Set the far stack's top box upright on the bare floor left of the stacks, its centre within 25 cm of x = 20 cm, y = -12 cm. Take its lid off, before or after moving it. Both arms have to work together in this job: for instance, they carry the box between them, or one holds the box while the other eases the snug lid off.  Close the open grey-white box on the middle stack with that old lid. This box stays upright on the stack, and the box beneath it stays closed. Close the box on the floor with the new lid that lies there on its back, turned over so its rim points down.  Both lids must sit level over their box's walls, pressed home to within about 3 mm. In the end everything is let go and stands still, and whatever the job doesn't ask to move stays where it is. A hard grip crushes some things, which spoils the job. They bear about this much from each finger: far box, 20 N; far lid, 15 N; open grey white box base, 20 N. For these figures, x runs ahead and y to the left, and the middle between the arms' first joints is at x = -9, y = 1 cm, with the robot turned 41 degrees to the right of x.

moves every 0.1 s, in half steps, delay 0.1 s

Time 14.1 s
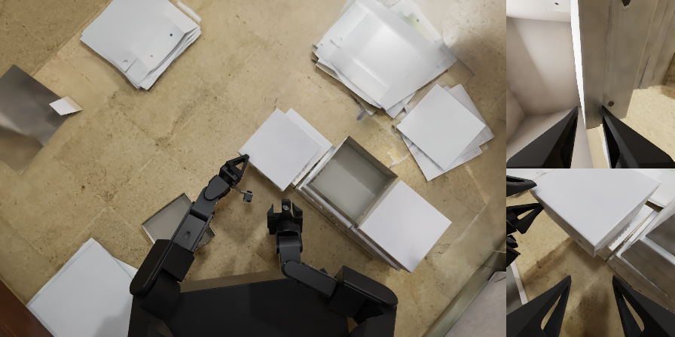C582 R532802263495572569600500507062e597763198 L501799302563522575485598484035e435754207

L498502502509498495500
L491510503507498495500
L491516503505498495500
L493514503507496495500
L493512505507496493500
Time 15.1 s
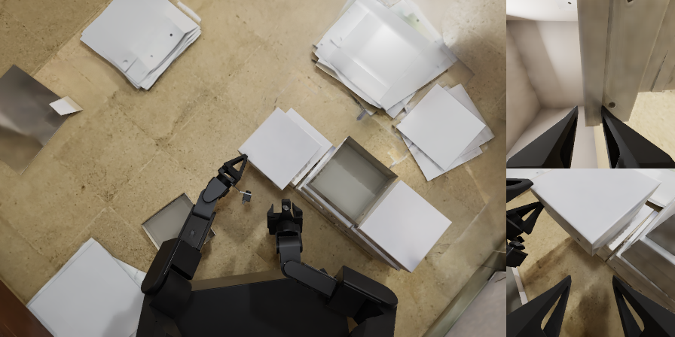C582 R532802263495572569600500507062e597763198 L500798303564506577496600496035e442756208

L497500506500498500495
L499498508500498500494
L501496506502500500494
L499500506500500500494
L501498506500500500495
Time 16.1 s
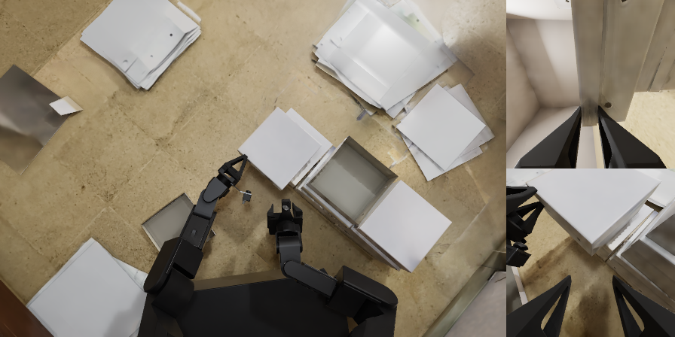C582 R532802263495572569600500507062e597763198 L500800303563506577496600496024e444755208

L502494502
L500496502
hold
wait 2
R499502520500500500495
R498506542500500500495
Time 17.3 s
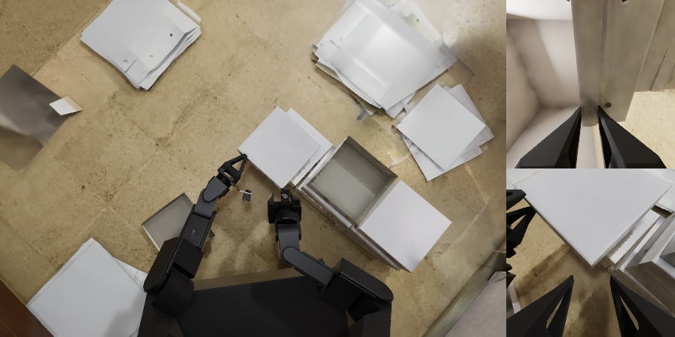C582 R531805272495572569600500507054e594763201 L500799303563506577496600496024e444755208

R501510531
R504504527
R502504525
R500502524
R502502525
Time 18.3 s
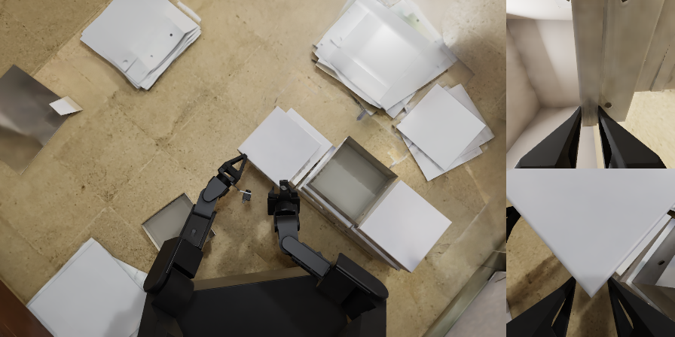C582 R531810278495572569600500507047e591763203 L500799303563506577496600496024e444755208

R500494510500500500495
R503494509500502500495
R502494510502500500495
R501498504500500500495
R504500503500502500495
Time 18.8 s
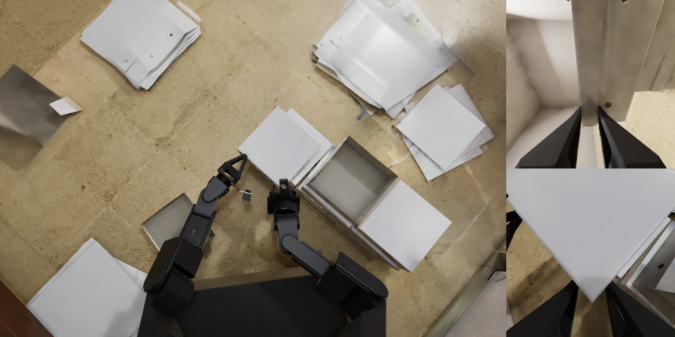C582 R530809279495572569600500507037e591763204 L500799303563506577496600496024e444755208

R502498502500500500495
R500500500500500500495
R502498502500500500495
R500500500500500500495
R502498502500500500495
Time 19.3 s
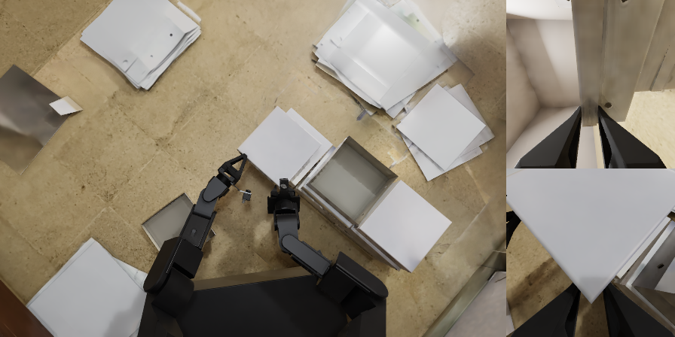C582 R531809280495572569600500507030e591763204 L500799303563506577496600496024e444755208

R500500500500500500495
R502498502502500500495
R500498500500500500495
R500500500500500500495
R498498502502500500495
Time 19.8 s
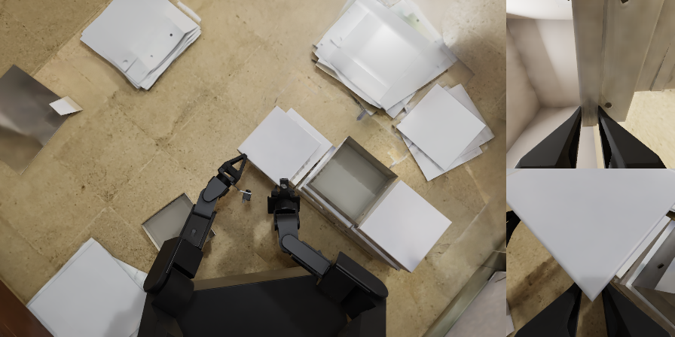C582 R531809280496572569600500506027e591763204 L500799303563506577496600496024e444755208

R500498500500500500509
hold
hold
hold
L502496500498500502500
L502490500495500503500
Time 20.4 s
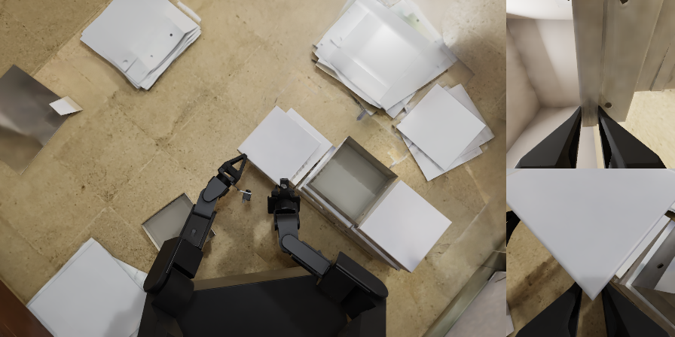C582 R531809280496572569600500506026e591763204 L500799304563506578496600495024e443755208

L506480499497502504500
L507478497499502504500
R500504498 L507480495497502504500
L509478495497504504500
R501504496 L509478495499504504500
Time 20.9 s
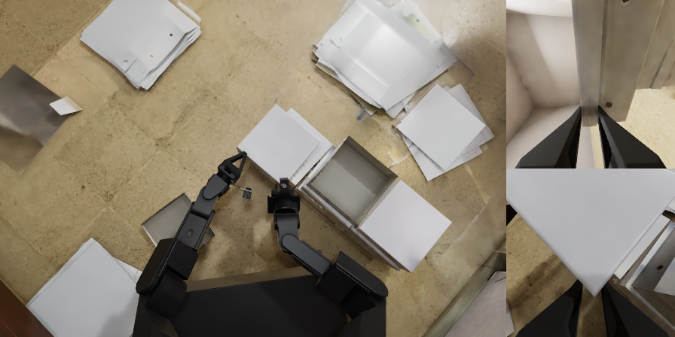C582 R531809280496572569600500506026e591763204 L500797304562513578493599490024e439755207

R500502498 L509480495499502504500
L509478497499502504500
R500502498 L509476497499504504500
R500502498 L506474499
L506472499
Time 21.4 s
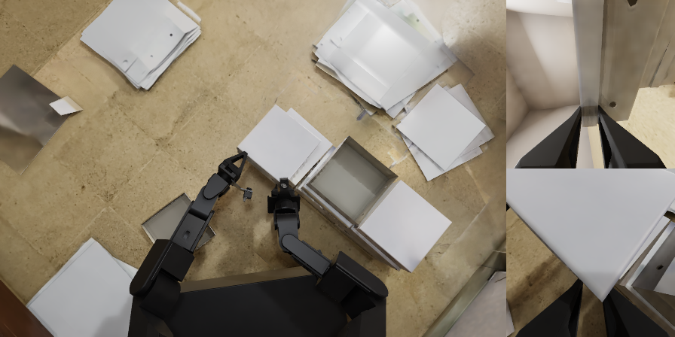C582 R531809280496572569600500506026e591763204 L500794304561517577490598486024e435754207

L504474501
L504474501
L502474500
L502472500
L504478501
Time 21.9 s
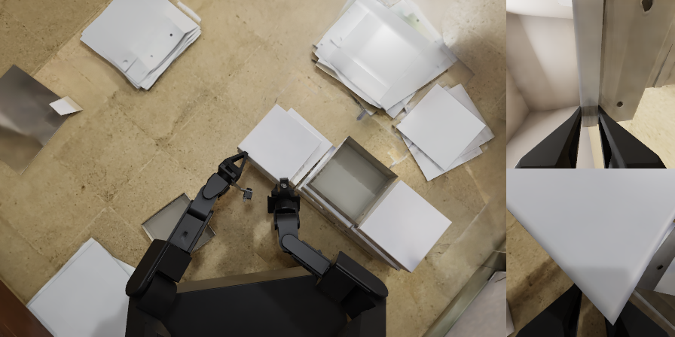C582 R531809280496572569600500506026e591763204 L500791304562518577489598486024e433754206

L504484503
L501486504
L502488502
R500500500500500500519 L502488502
R500500500500500500519 L502488502
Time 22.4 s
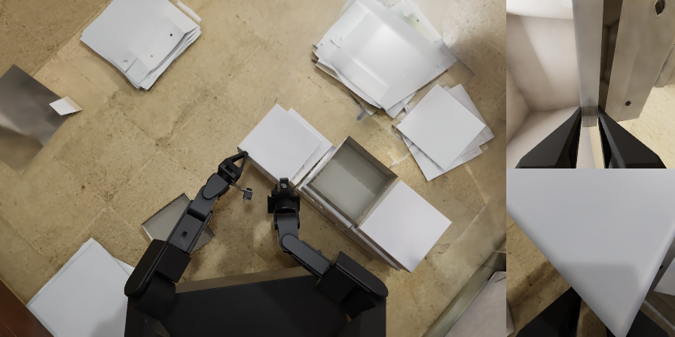C582 R531809280496572569600500506030e591763204 L501790303562517576489598487024e432753206

R500500500500500500511 L500492502
L500496502
hold
hold
R502482476500500500509
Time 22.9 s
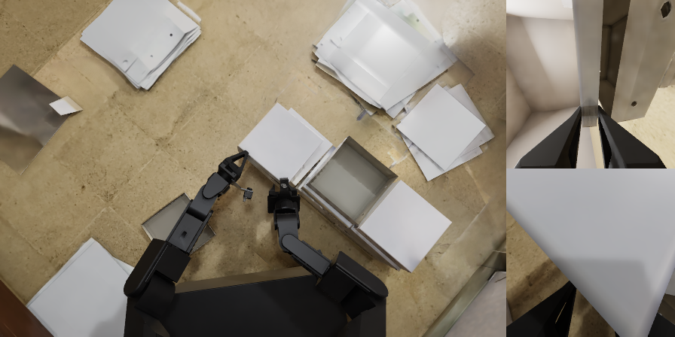C582 R531809280496572569600500506044e591763204 L501788304562517576489599487024e432753206

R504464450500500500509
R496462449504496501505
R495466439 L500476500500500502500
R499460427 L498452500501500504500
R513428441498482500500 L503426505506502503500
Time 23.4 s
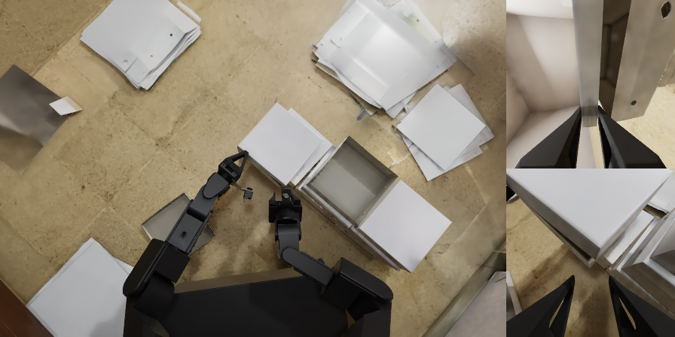C582 R532801271498572569600499504051e596761202 L500787304561519577487598486024e430752207

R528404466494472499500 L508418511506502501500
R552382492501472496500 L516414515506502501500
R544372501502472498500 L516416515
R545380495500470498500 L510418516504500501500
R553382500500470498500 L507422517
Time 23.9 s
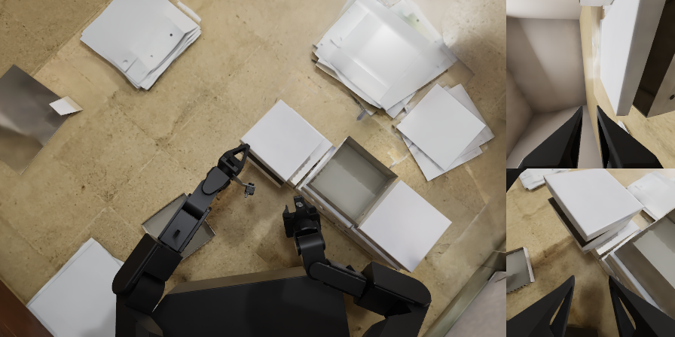C582 R540780262485577562596498527051e615745204 L502770306561520577483598488021e426747210

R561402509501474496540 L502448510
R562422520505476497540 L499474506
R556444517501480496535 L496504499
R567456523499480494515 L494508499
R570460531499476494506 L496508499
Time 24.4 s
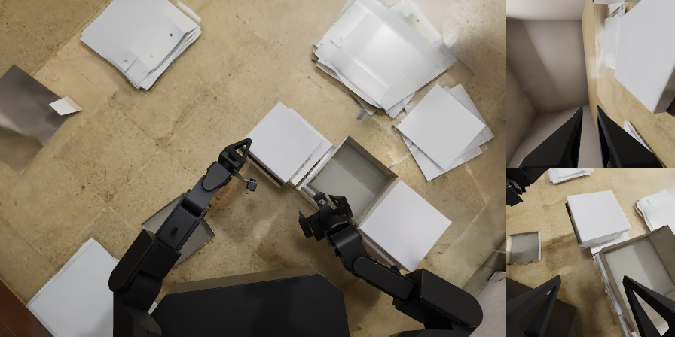C582 R552762262469580552585499552096e633723199 L503761308561518577483598490021e425744212

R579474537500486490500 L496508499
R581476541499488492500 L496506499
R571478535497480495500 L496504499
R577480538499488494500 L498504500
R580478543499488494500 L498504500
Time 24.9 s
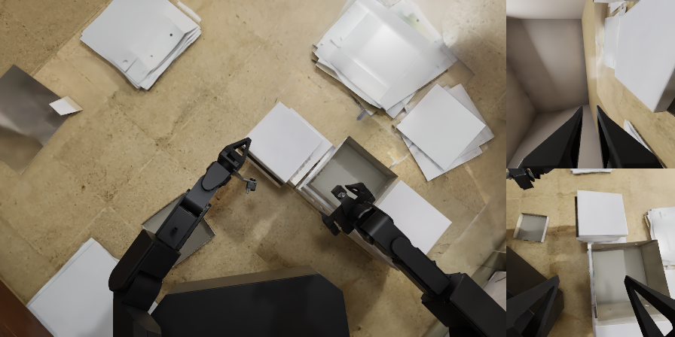C582 R565756267462583541570498571099e640708194 L503761308561518577484598490021e425744212

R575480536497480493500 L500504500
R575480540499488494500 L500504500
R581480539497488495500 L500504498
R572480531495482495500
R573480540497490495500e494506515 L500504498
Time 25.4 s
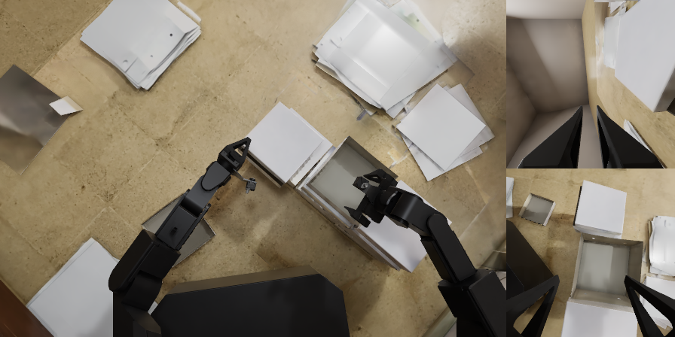C582 R580752272457586528552498586099e641702194 L503761308561518577484598490021e424744212

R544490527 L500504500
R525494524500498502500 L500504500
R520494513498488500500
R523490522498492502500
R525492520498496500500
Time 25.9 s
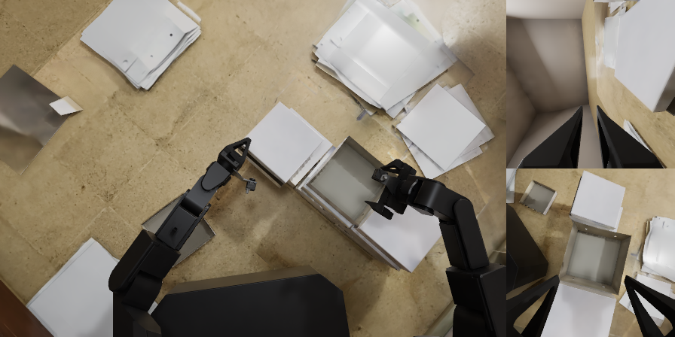C582 R590749276457587523543498590099e640703196 L503761308561518577484598490021e425744212

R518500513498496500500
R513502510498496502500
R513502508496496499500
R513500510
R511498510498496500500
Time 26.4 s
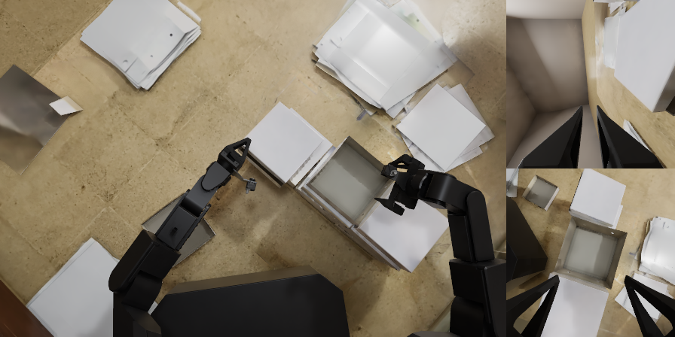C582 R595747278457588519539499592099e639703199 L503761308561518577484598490021e425744212

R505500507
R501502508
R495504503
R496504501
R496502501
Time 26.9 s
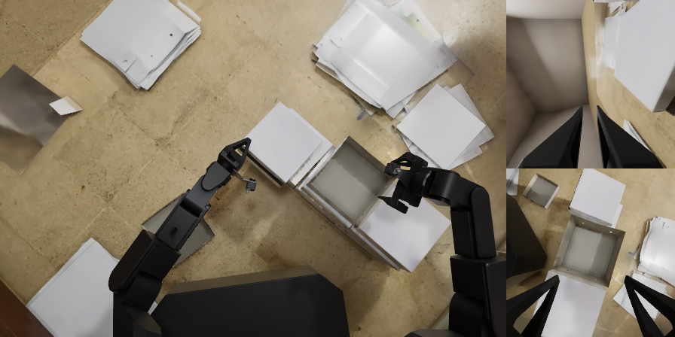C582 R597747279457588518538499593099e639702200 L503761308561518577484598490021e425744212

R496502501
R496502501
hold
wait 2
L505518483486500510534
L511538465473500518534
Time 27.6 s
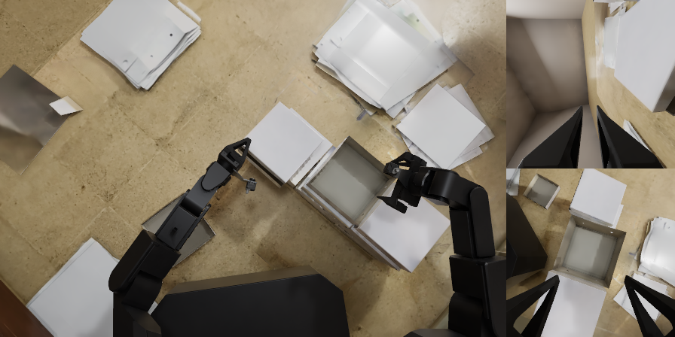C582 R596747279457588518537500593099e638703200 L502763308560522577482597486027e424744212

L521524457475506518521
L525522455475508518500
L518524460475504520500
L517516466477504521500
L526512478486506514500
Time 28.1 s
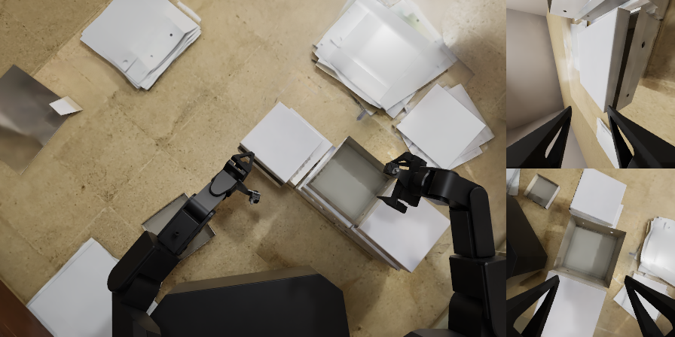C582 R596747279457588518537500593099e638703200 L503778297552554565466584457054e424743212

L530510488493506509500
L530516490493504509500
L521512497495502507500
L511512506
L506512511
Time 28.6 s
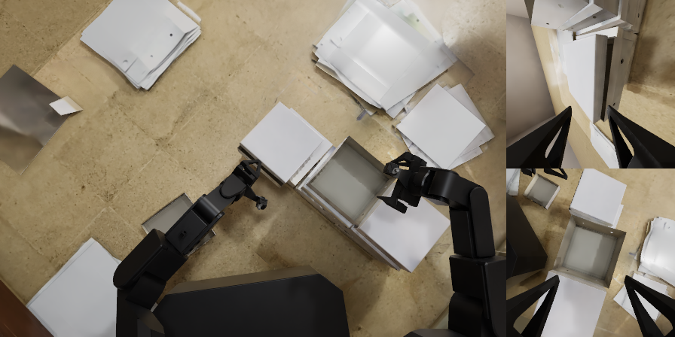C582 R596747279457588518537500593099e638703200 L508783292550563559460577451054e428743214

L507512509
L507512507
L507512507
L507516507
L507516507
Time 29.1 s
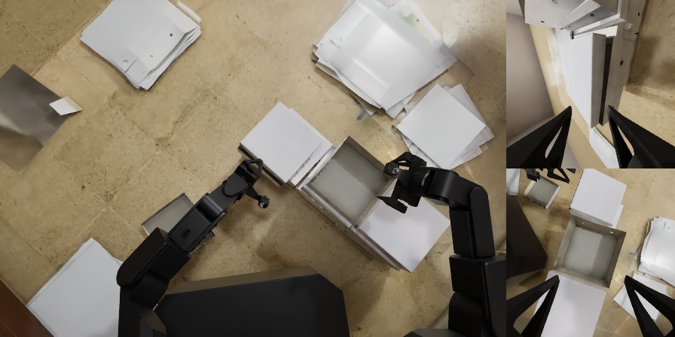C582 R596747279457588518537500593099e638703200 L510786293550564559460577451054e430743215

L505510505
L501506504
L500504502
L500504502
L500502502
L500504502
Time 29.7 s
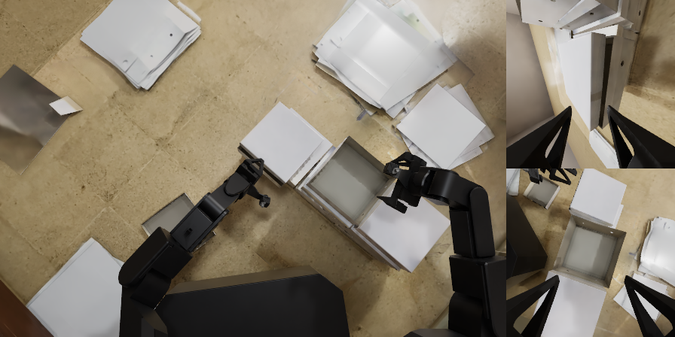C582 R596747279457588518537500593099e638703200 L510787294550564559459577451054e431743215

hold
hold
L502498502
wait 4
L509500509
L519502519
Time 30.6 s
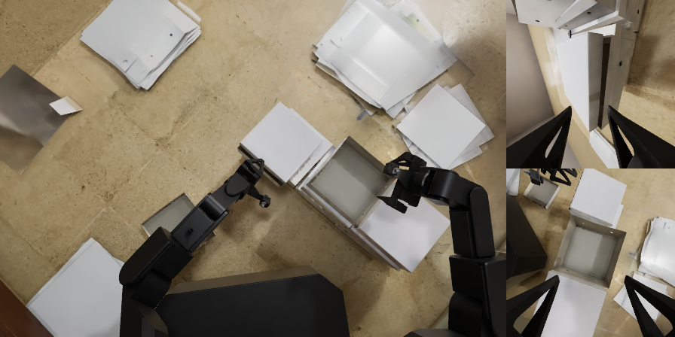C582 R596747279457588518537500593099e638703200 L511788294549564559459577451054e432743216

L524502526500502500500
L521494532
L507492531
L502494525
L503496519
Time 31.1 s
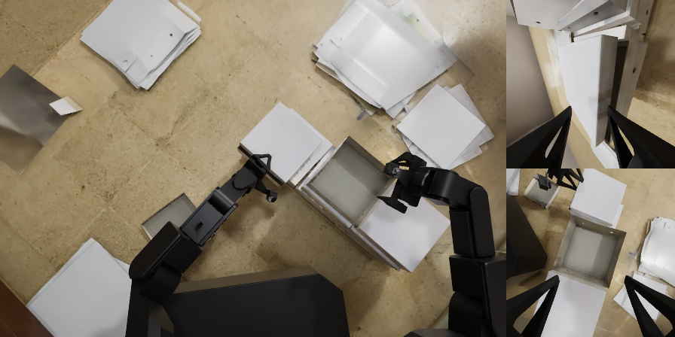C582 R596747279457588518537500593099e638703200 L516789298550564558458577451054e439741219

L505494519
L507492519
L507490519
L507490519
L507492519
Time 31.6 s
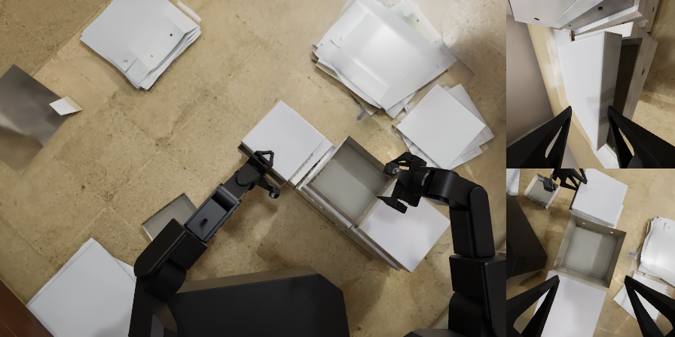C582 R596747279457588518537500593099e638703200 L518790301550564558458576451054e442740221

L507492519
L505492519
L502490514
L498490510
L497490508
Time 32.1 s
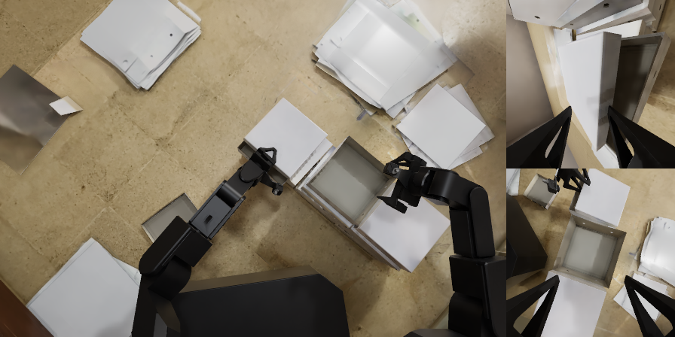C582 R596747279457588518537500593099e638703200 L520790303550565558458576451054e445738222

L497490508
L490490500
L485490492
L474492500
L460496512
L452502525
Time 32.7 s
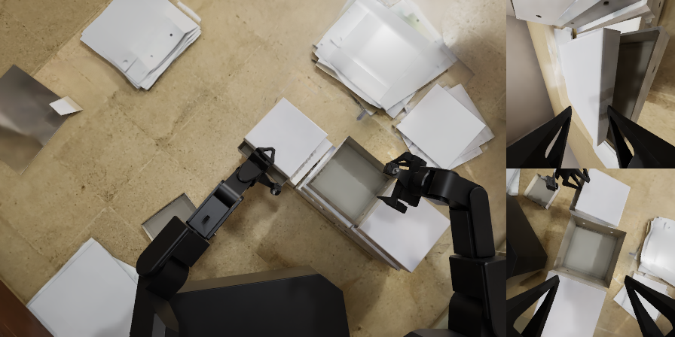C582 R596747279457588518537500593099e638703200 L518789303551564558458577452054e443738222

L455496531
L457498532
L467502519
L469506515
L472504514
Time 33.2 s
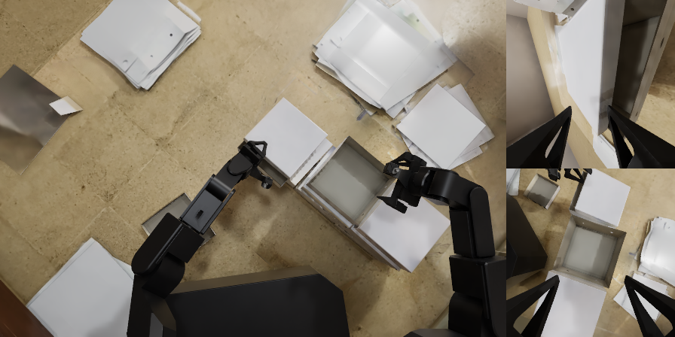C582 R596747279457588518537500593099e638703200 L512788308551564558458577452054e442735224

L469502517
L471500516e493482509
L471502516e493482509
L471502516
L472502514
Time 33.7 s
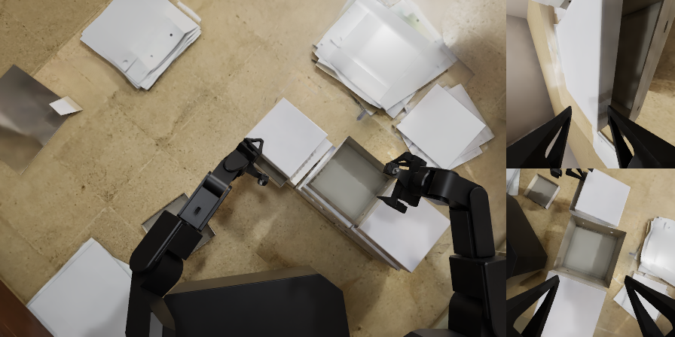C582 R596747279457588518537500593099e638703200 L509789310551564558458577452054e441733225

L480502509
L485500506
L487498504
L489496504
L489496504
L489498504
L491498503
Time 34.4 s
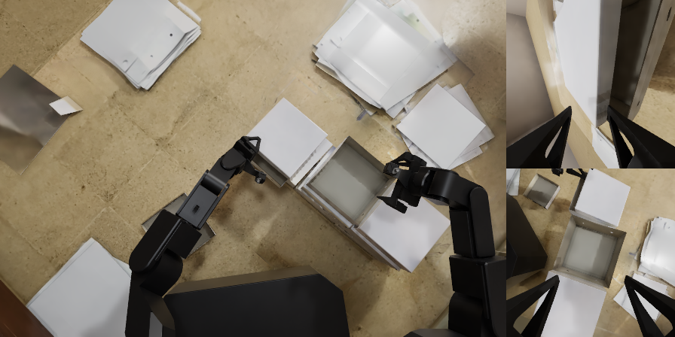C582 R596747279457588518537500593099e638703200 L507789312551564558458577452054e441732225

L494500501
hold
hold
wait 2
L500504498496500501500
L497508495493500505500
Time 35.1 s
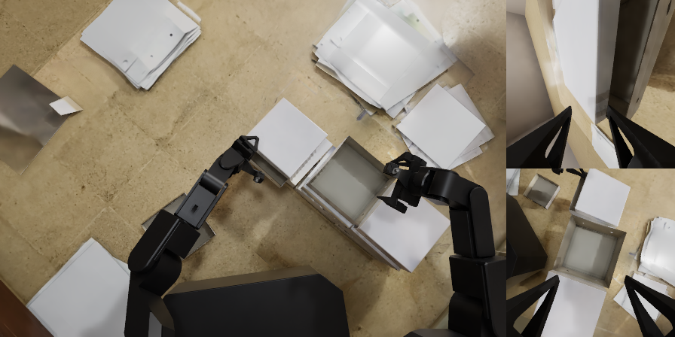C582 R596747279457588518537500593099e638703200 L506789312550564558458577451054e440732225

L498506500
hold
L504508503
L507510505
L509512505
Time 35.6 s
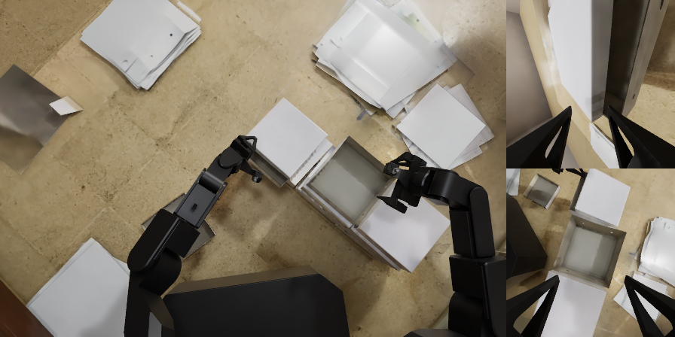C582 R596747279457588518537500593099e638703200 L504791312548567557457574449054e441731226

L517510507
L517510507
L513512508
L511512508
L511512508
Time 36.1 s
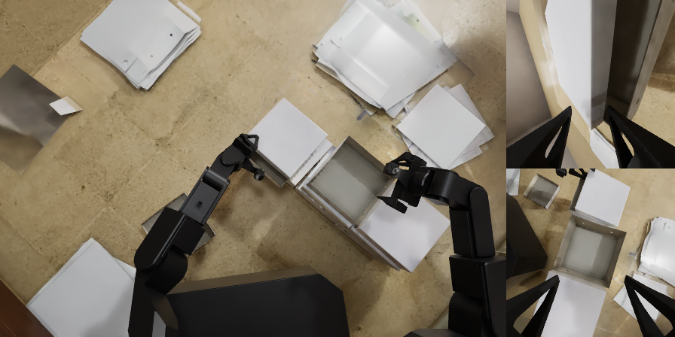C582 R596747279457588518537500593099e638703200 L506793314549567556457574449054e445730227

L510508504
L506504501
L506502499
L504502499
L504502499
L506502499
L506502499
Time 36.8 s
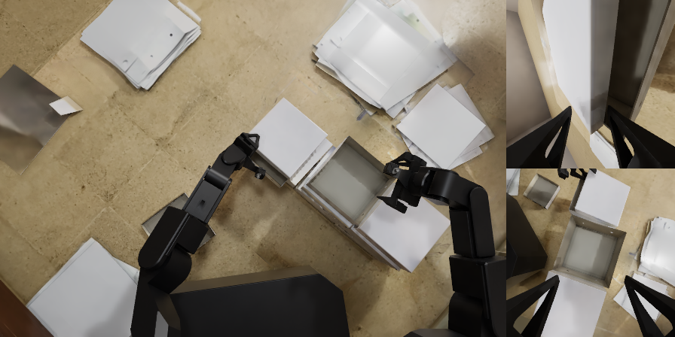C582 R596747279457588518537500593099e638703200 L507794315548567556457574449054e447730228

L504500499
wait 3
L504496501
L508494501
L510488502505502497500
L508484501507502493500
L502486498510500489500
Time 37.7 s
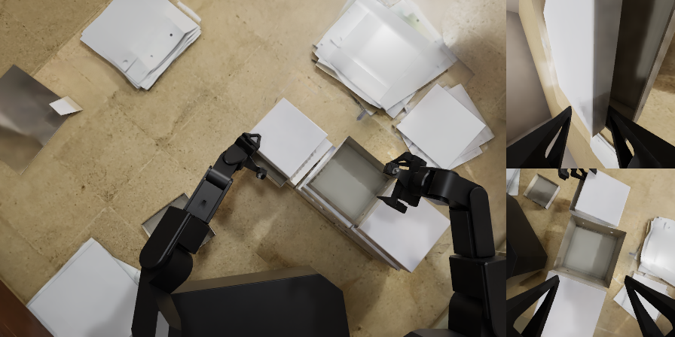C582 R596747279457588518537500593099e638703200 L508793315549566557457575450054e448730227

L503490494512502488500
L496500489512500486500
L495512481510500485500
L499514478511500483495
L499510482513500484495
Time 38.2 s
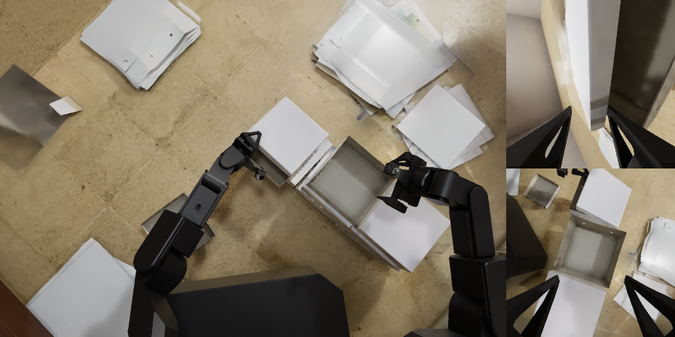C582 R596747279457588518537500593099e638703200 L508789316555553565464585461054e443734225

L497510483513500484494
L495512483513500484494
L493516483511500483494
L491518482510498485494
L488522486508496487494
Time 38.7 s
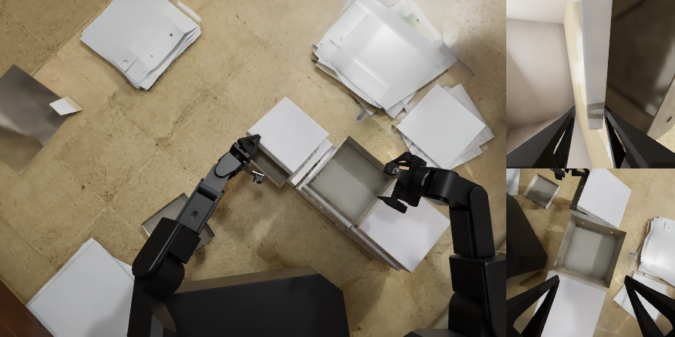C582 R596747279457588518537500593099e638703200 L509786315563534570476594476042e441740221

L484526487506498489494
L481530491501496494494
L487530492496496499495
L493522491
L493518493
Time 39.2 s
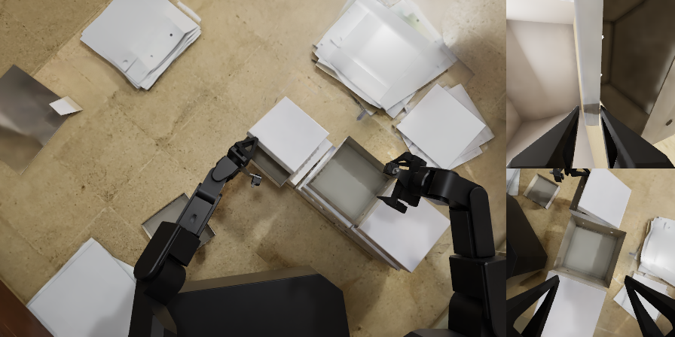C582 R596747279457588518537500593099e638703200 L508787314564526572482597482031e441743219

L493518493
L493518493
L495518493
L497512495
L498504498
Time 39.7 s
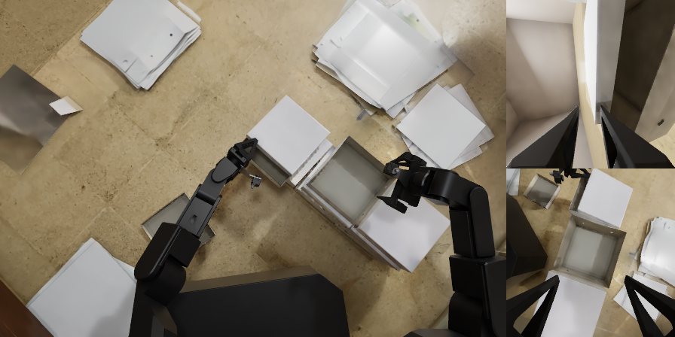C582 R596747279457588518537500593099e638703200 L508789313564527572482596480031e441743218

hold
hold
hold
R487504520500516500495 L497496495500500498511
R476508539500532502495 L494494489500500498511
R459512540500532502495 L491498491500500500506
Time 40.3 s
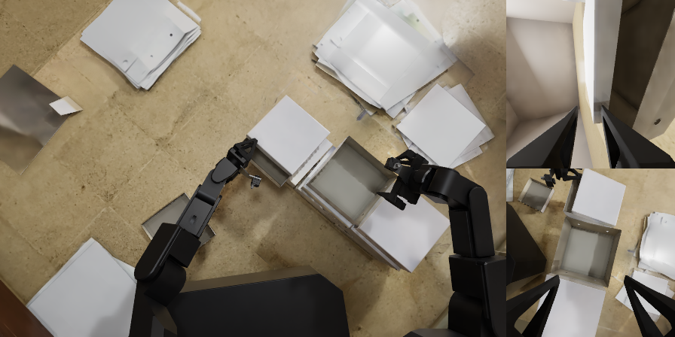C582 R597748282459589522547500588096e638703201 L507789313563527573482596480038e441744218

R454512537498530502495 L497496495
R456510538500530502495 L504492499
R459508540500532502495 L506492499
R460510538500532502495 L506490499
R457510540500532500495 L504492499
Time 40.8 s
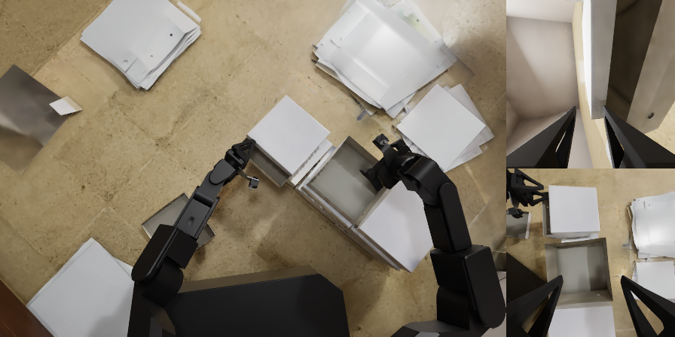C582 R589751294468589533574502567087e634709206 L506789312563527573482596480041e439745217

R455508540500532502495 L502494498
R455504542500532502495
R457506544500532502495
R456504546502532502495e461512545
R458512546502534502495e456512548
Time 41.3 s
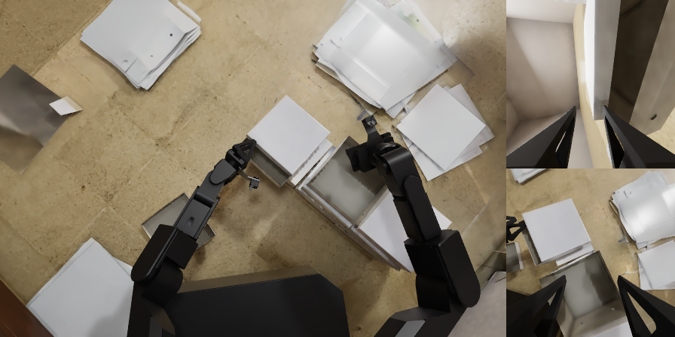C582 R581755305480589540593504537077e626716215 L506789312563526573483596480041e439744217

R463522545500534500495
R459534544498534502495
R462542547498534502495
R467548543498532502495
R473556540498530500495
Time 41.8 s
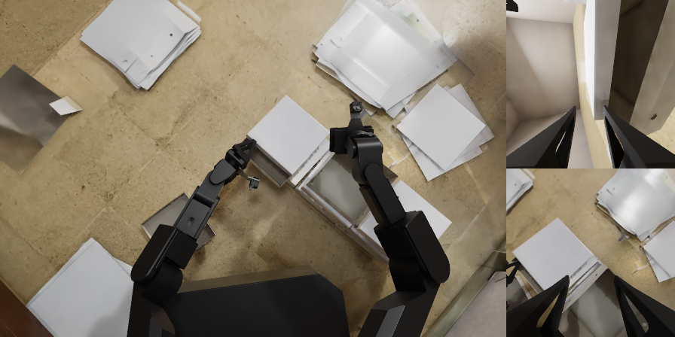C582 R571763315493589544600505506067e612722226 L506789312563526573483597480041e439744217

R481550531498524500495
R484552526496522499495
R489556529498524498495
R484564528496524499495
R485546516496514499495
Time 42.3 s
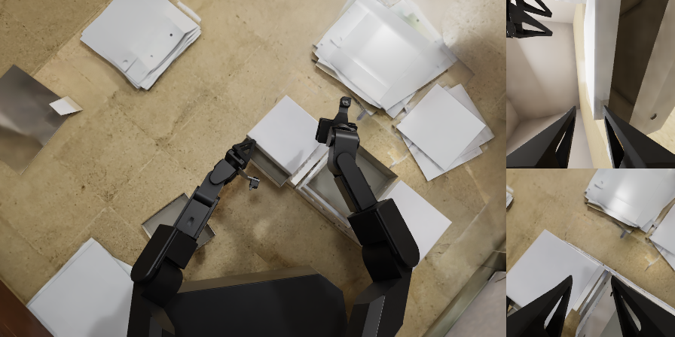C582 R565777323502590544599506484057e598728233 L506789312563526573483597480041e439744217

R496538514498510500495
R503534517500512498495
R508540511498514500495
R495532509498510500495
R495518507498506502495
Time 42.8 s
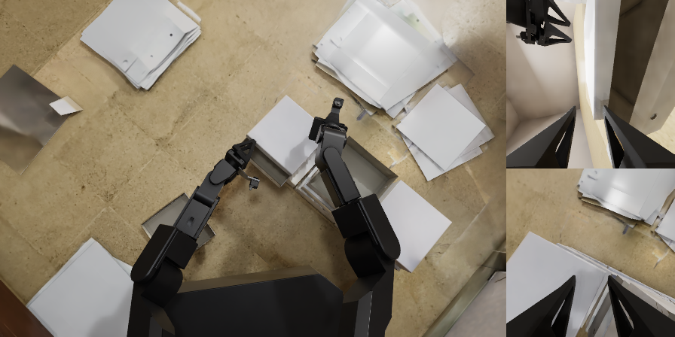C582 R563787326507590543597504476048e589731236 L506789312563526573483597480041e439744217

R503514505500504502495
R509508507502504500495
R508512503500504500495
R502516500498502502495
R500516502500500502495
